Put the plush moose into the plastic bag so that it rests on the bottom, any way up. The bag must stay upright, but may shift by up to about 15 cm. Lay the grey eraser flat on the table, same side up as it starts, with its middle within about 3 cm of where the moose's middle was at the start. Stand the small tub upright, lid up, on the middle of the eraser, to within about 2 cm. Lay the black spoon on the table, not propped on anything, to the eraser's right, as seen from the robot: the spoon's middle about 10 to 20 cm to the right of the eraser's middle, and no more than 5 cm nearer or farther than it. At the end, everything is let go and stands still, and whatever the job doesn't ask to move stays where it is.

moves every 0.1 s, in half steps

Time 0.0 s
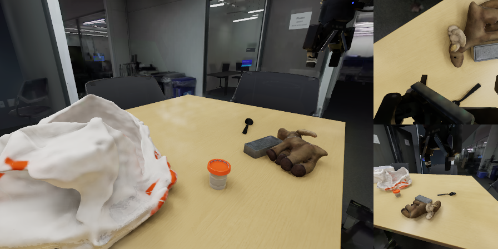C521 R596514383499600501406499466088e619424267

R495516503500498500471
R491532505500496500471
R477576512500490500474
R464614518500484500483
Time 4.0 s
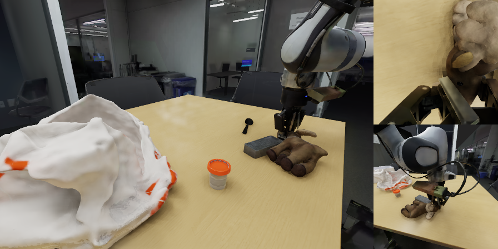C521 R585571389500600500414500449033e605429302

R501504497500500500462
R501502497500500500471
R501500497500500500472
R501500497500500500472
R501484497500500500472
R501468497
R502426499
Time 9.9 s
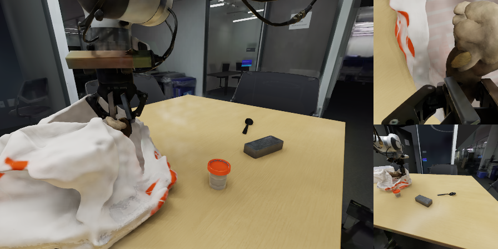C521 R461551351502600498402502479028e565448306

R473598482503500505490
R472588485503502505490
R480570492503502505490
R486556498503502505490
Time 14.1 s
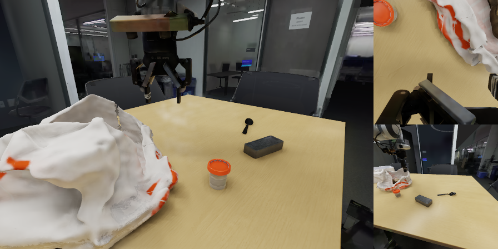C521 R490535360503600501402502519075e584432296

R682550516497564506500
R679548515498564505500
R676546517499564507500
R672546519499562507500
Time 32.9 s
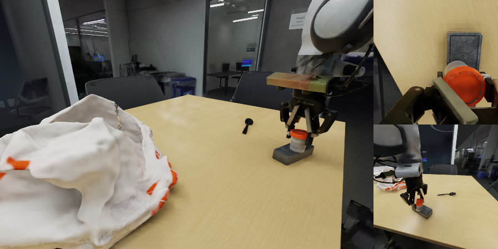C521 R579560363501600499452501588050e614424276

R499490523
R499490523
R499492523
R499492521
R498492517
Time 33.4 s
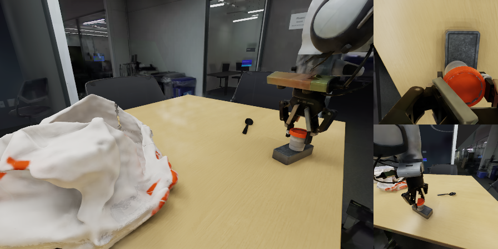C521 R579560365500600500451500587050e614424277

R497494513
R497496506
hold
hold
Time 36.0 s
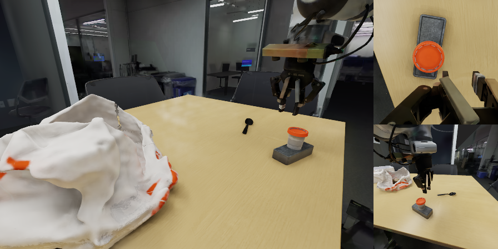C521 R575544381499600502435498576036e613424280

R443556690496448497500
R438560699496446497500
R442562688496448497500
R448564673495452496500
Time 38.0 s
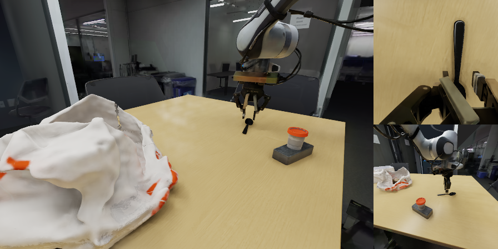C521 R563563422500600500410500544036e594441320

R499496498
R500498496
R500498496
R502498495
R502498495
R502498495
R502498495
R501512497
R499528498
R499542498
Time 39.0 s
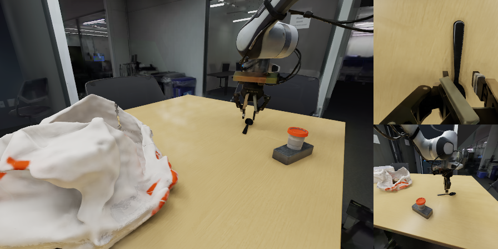C521 R563564421500600500410500544036e594442321

R498554501
R499556503
R499550503
R499534503
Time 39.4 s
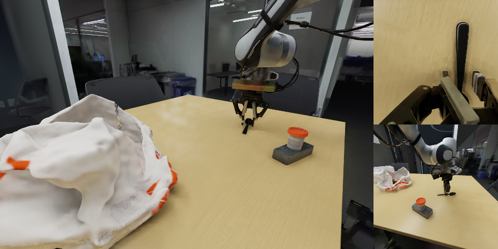C521 R563571421500600500410500544036e593444323

R499520503
R499510503
R500506504
R499506503
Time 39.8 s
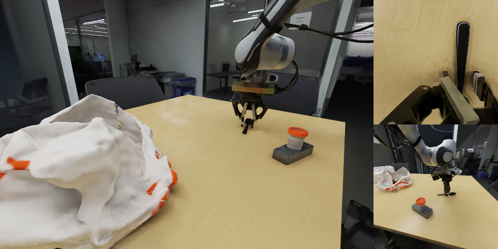C521 R563572421500600500410500544036e593445324

R501506502
R500506500500498500463
R500504500500498500463
R500502500500500500467
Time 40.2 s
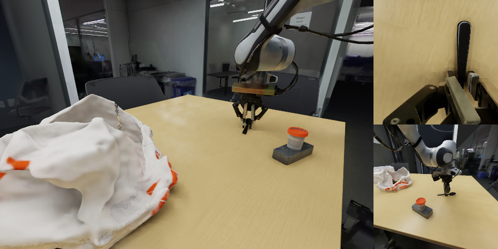C521 R563573422500600500410500543020e593445324

R500500500500500500476
R500498500500500500484
R500498500500500500485
R500498500500500500485
hold
R500482500
R500466500
R508444494
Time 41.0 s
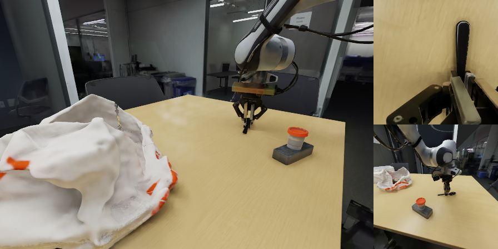C521 R563572422500600501410499543015e593444324

R515424485
R550432454
R581448422
R621468386494500497490
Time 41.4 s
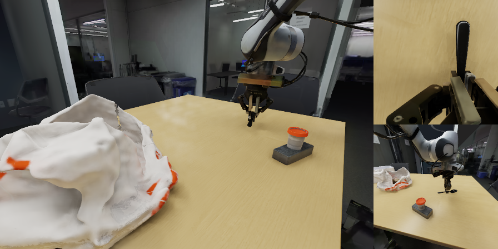C521 R568565419499600501410498543015e597439318

R646476364494500497490
R656480354
R659478350
R651476352
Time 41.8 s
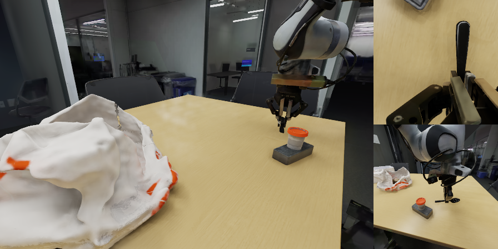C521 R591564401499600498410500544015e605431306

R642476357
R620478375
R602480393504496500490
R569504424504496500490
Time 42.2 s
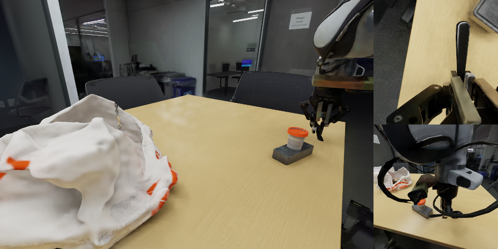C521 R609563384499600498410500544015e613426292

R543526448
R521540471
R511546486
R507542496
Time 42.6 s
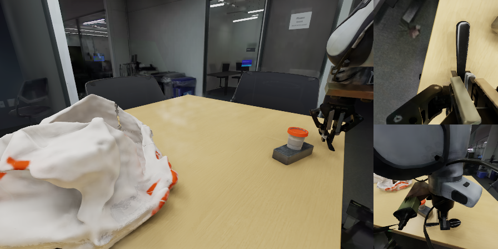C521 R613568379499600500410499543015e614425290

R508538503
R505526506
R504514507
R503506505
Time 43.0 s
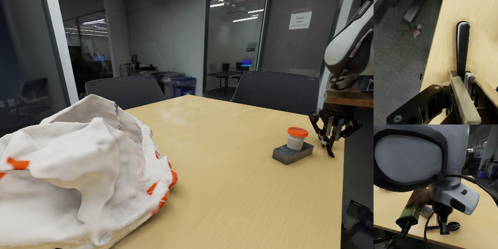C521 R613572379500600499410500543015e613426294

R501500506
R501498506
R501498506
R501498506
R501500506
R500500504
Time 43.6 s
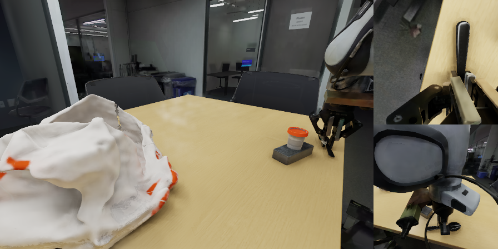C521 R614572379499600500410500543015e613426294

R498500505
hold
hold
hold
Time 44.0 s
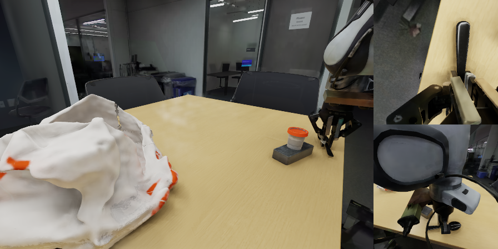C521 R613572380499600500410500543015e613426294

hold
hold
hold
hold
hold
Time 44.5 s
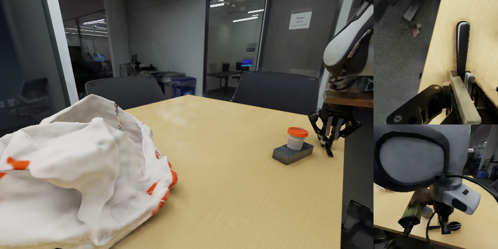C521 R613572380500600500410500543015e613426295

R501498497500500500522
R501498497500500500522
R501498497500500500522
R501496497500500500514
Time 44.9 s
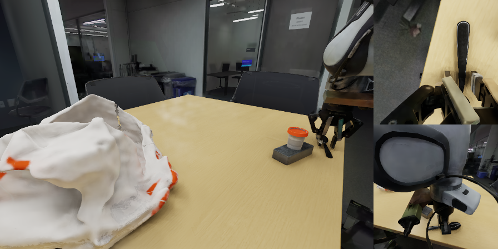C521 R613572380500600500410500543034e613426295

R501484497500500500505
R501472497
R501438497
R501406493
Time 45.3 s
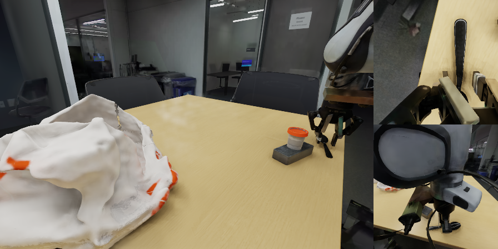C521 R613569381499600500410499543037e614426292

R503376492499500498540
R505360488499502498540
R506368486500502496540
R510384484500502496539
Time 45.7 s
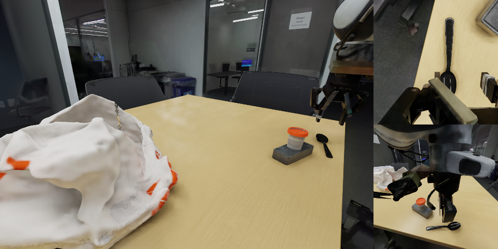C521 R612551382498600501409498542062e617424280

R511416483499504494531
R510440484497504495522
R511466486496504493514
R511482487496502493505
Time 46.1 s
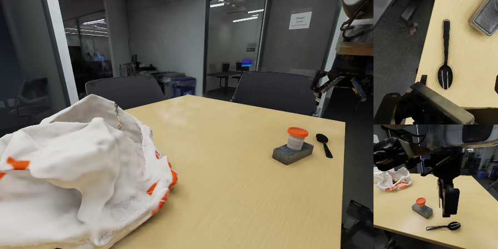C521 R612543381497600501409496542088e619424273

R512492489496502493500
R511494490496502493500
R511494490496502493500
R511494490496502493500
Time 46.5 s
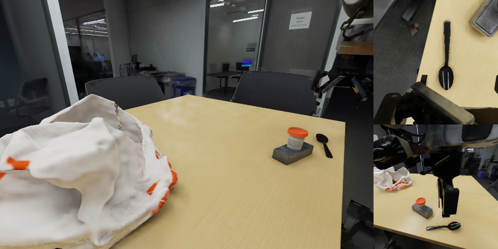C521 R612543380497600500409497542088e619424273

R510494493499502494500
R509494495
R504494495
R503496496
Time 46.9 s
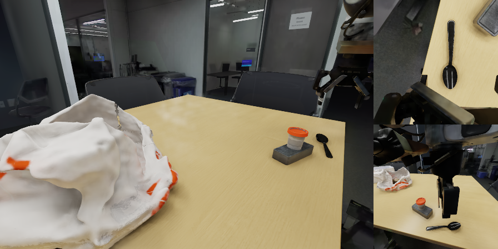C521 R614542380500600500410500543088e619424272

hold
hold
hold
R499504498
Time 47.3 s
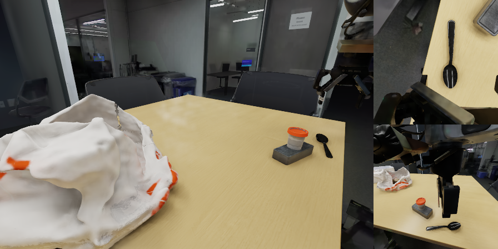C521 R614541380500600500410500543088e619424271

R499504498
R499504498
hold
hold
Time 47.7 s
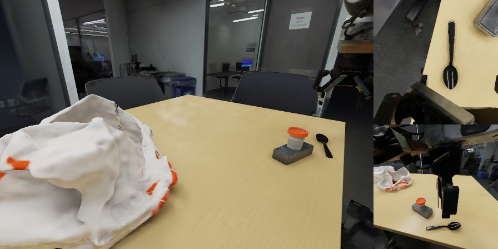C521 R614542379500600500410500543088e619424271

hold
hold
hold
hold
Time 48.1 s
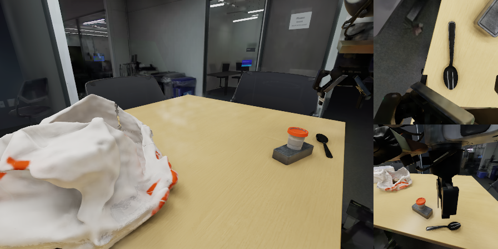C521 R614542379500600500410500543088e619424271

hold
hold
hold
hold
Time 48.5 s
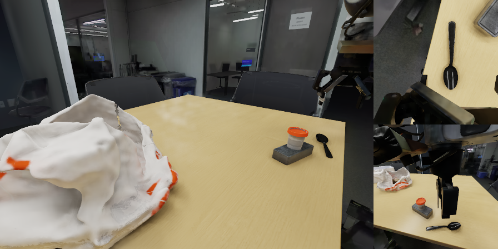C521 R614542379500600500410500543088e619424271

done
